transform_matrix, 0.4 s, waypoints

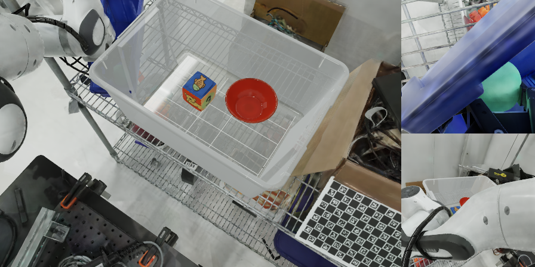R 664 307 38, 2 -12 -99, 99 -14 4, 52. Camera 327 -255 903, 34 24 -91, 58 -81 0
matrix: 0.145 0.989 0.024 0.664 0.983 -0.141 -0.117 0.307 -0.113 0.041 -0.993 0.038; gripper: 0.052

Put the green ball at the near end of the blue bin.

matrix: 0.156 0.987 0.041 0.669 0.979 -0.149 -0.139 0.307 -0.131 0.062 -0.989 0.033; gripper: 0.012
